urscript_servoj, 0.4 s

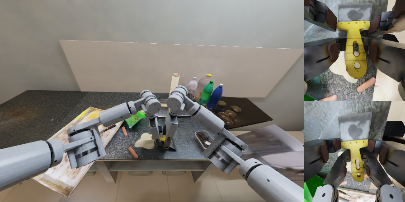R joints 157 -99 36 70 52 -111 -25, 515 -122 46, 1 7 -100, -100 8 -1, 78. L joints -141 -114 152 -59 -41 89 19, 510 -84 25, 1 -24 -97, -100 -3 0, 26. Torso joints 341. Base. Camera 61 1 760, 80 -2 -60, 0 -100 4
servoj([2.7375, -1.7322, 0.6269, 1.2139, 0.9105, -1.9330, -0.4304]) # right
rq_move(58) # right
servoj([-2.4680, -1.9875, 2.6582, -1.0271, -0.7174, 1.5566, 0.3243]) # left
rq_move(189) # left
set_torso([0.341])
set_base([0.000, 0.000, 0.0000])

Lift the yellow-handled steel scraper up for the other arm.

rq_move(61) # right
rq_move(198) # left
set_base([0.000, 0.000, 0.0002])
